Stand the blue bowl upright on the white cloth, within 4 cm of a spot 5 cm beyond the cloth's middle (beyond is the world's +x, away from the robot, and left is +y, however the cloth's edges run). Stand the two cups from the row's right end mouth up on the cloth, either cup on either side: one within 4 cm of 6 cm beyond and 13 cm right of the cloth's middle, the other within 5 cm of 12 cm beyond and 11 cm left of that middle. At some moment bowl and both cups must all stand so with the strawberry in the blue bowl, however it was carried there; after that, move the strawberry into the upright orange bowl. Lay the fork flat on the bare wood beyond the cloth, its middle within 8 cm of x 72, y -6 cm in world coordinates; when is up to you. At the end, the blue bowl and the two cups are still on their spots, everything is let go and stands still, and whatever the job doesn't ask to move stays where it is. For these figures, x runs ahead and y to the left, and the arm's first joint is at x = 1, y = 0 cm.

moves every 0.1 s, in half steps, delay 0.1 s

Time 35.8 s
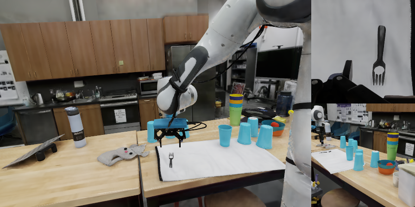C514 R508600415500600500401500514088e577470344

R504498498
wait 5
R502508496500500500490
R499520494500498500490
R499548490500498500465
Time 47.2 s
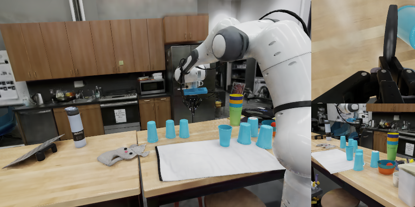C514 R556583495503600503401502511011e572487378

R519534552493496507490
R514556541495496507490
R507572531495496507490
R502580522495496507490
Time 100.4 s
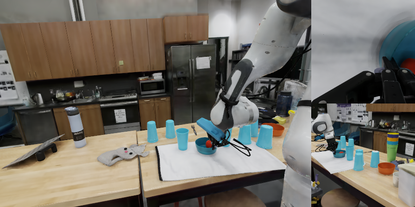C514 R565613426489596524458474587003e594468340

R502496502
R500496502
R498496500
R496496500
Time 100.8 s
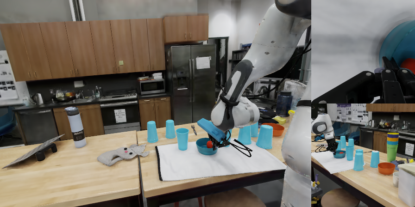C514 R566613426489596524458474587003e594468340

R496496500
hold
hold
hold
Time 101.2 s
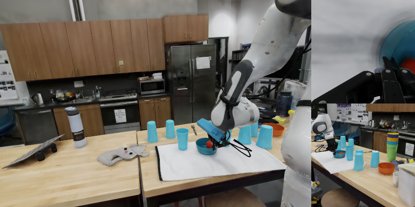C514 R566613426489596524458474587003e594468340

hold
hold
R500498500498500502520
R500498500498500502520
R500498500498500502519
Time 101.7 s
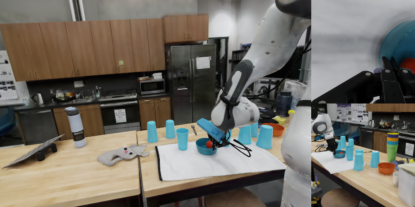C514 R566613426489596524458473587009e594468340

R498500498498500500509
hold
R498502496
hold
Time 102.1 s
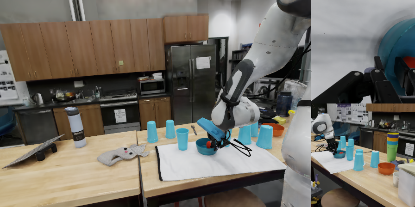C514 R566612426489596524459473587023e594468340

hold
hold
hold
hold
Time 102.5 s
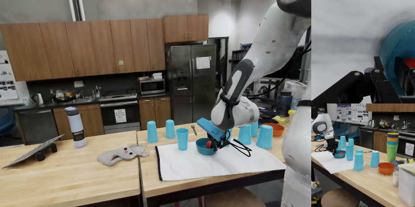C514 R565613426489597523459474587023e594468340

R502494500
R502488498
R504474498
R508460497498502500500
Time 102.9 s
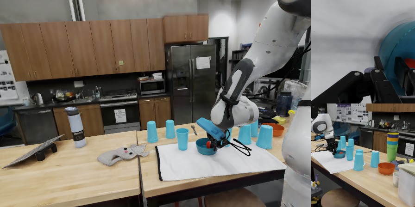C514 R565612426489597523458474587023e595468339

R509454509494508497508
R508454521487512493508
R506466540483518490518
R505480550481518488512
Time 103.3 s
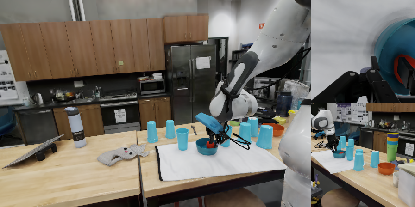C514 R565607426489598519459478589031e598467334

R503494554481520488509
R504508542485516489500
R502518538487514491509
R499522534487512491509
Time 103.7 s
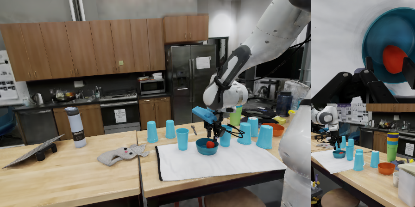C514 R565601432493599511465488593043e596467336

R499520532487512491509
R499518532489512491500
R501518532489512491500
R501518526491510493500
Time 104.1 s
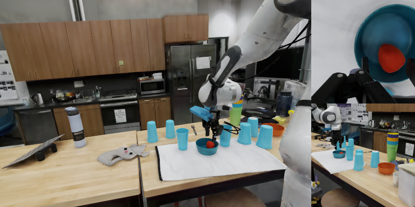C514 R564602435496600505468494595052e592468340

R500518524491510493500
R502518524491512491500
R502518522493510493500
R504518518497508492500
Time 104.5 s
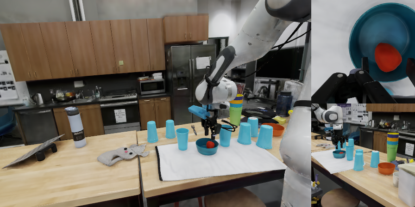C514 R564602437497600501470498595052e590468343

R503518514497508494500
R505518510499506494500
R505516508500506496500
R505516508500506496500
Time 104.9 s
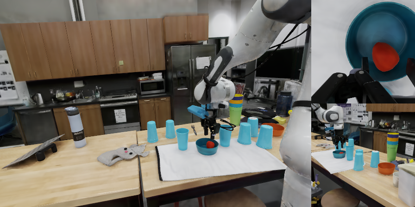C514 R564602438498600500471499596052e589469345

R505516508500506496500
R503512508
R503508508
R503502506
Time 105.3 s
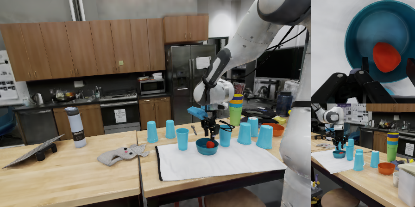C514 R564604439499600499474501596052e588469347

R502498504
R502498502
hold
hold
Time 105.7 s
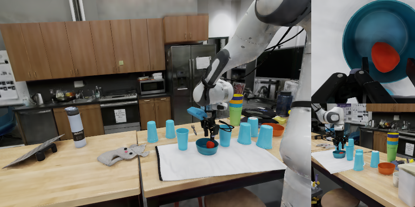C514 R564604439500600499474501597052e587469347

hold
hold
R504498496
R504500496
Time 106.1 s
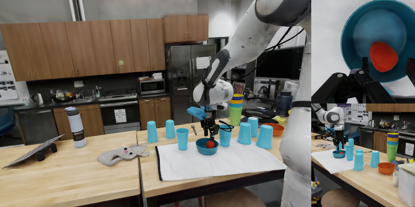C514 R564604440500600500474500597052e587469347

R502500496
R502502496500496500500
R502506496500492500500
R502514498500482500500
R502522500500470500500
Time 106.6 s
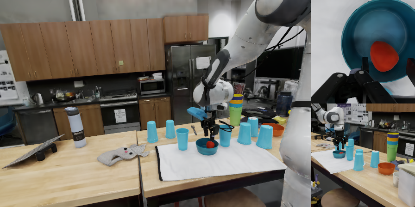C514 R564604440500600500473500596052e587469348

R502536502500462500500
R502548502498460500500
R502558504498466500500
R500566504498474502500
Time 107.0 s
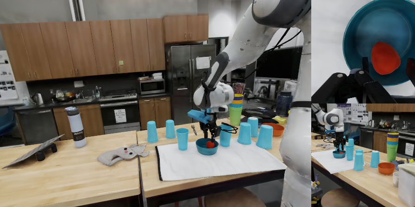C514 R565608439501600501457500590052e586470349

R498562504498484502500
R498556504498490502500
R496540502498494502500
R494528503
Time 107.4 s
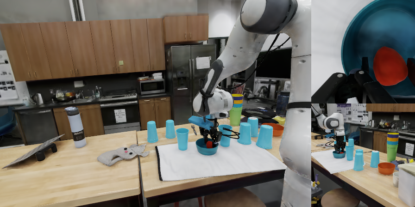C514 R565615439501600501451500587052e582472354

R494516505498498504460
R494510505498498504460
R494506505498498504460
R496506504498498502460
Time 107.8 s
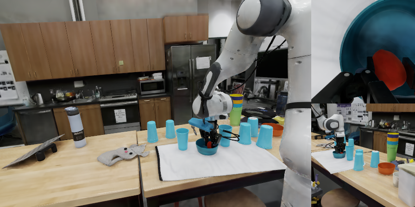C514 R565618439501600501450500587040e580473356

R496506504498498502460
R496506504498498502460
R496506504
R496506504
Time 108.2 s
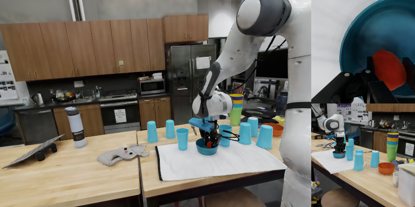C514 R565618439500600501450500587040e580473356

R496506504
R498506504
R500496502
R500488500
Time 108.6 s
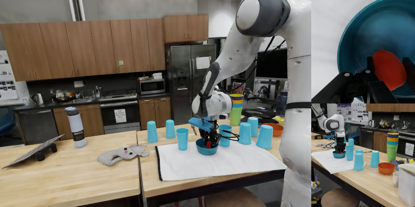C514 R565618440500600501450499586040e580473357

R502462498
R502436498
R504410496
R505392491
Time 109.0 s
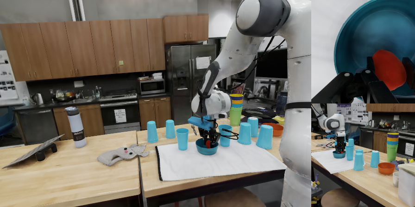C514 R564616441500600500449500586040e581472356

R509400487
R513414485
R514442482
R514462482
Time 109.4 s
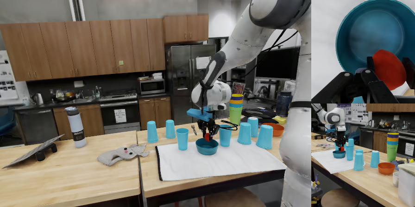C514 R563606442499600500448499586040e585470350

R514476482
R516482484
R515482484
R515482484
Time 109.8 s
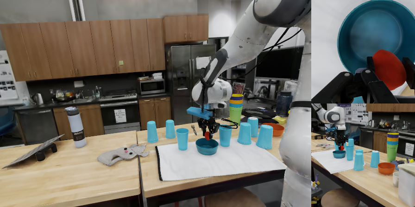C514 R563603442499600501448499586040e586470348

R513482487
R507484487
R501490490
R497498490
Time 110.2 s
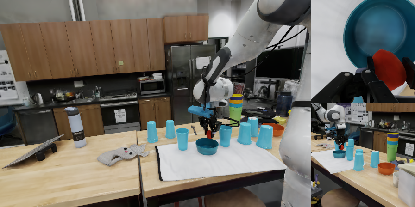C514 R565601441501600500450500586040e588469347

R495504492
R496506496
R498504502
R500502504
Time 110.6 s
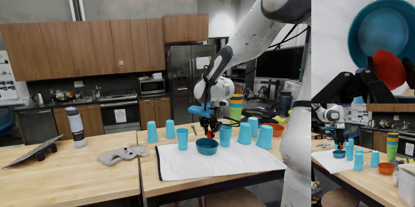C514 R565601439500600499450501586040e589469345

R501502506
R501502506
R501502506
R499502506
R499502506
R499502506
R499502506
R505492508
R509482507
R523452512
R535422512
R554390513
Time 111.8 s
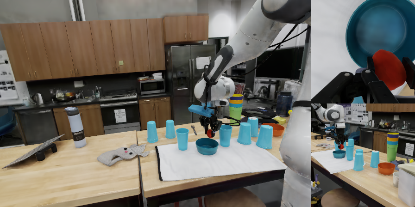C514 R566599441500600501450500586040e590469344

R567368511
R586374513
R598392514
R604428514
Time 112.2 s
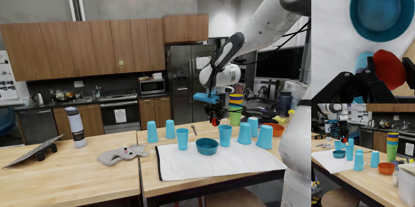C514 R575583445500600502451499587040e595468338

R602460516496496500490
R598480516494494501490
R594490517494494499490
R595494521494494499490
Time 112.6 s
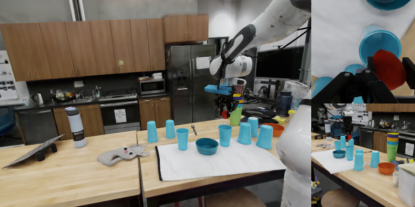C514 R589576448499600503451497587040e599468335

R595496525494496499490
R568498519494496499490
R566498521494496501490
R569498523494496501490
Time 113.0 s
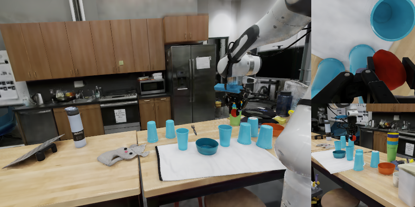C514 R604576451501600503451498587040e599468337

R581498526494496503490
R563498522494498503490
R565498522494498503490
R567498525492496505490
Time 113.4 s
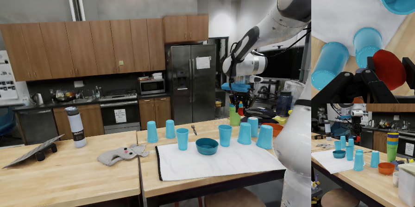C514 R615576454502600503451498587040e598468341

R579498528492496505490
R563498524494496505490
R565498526494498503490
R567500525494498503490
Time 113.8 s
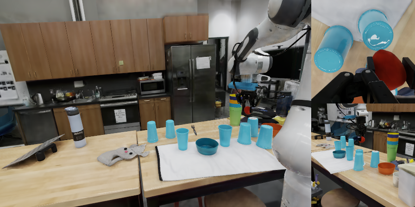C514 R625576457501600503451498587040e597469345

R579500528494496505490
R563500524494496505490
R567502525494496505490
R569506529494496505490
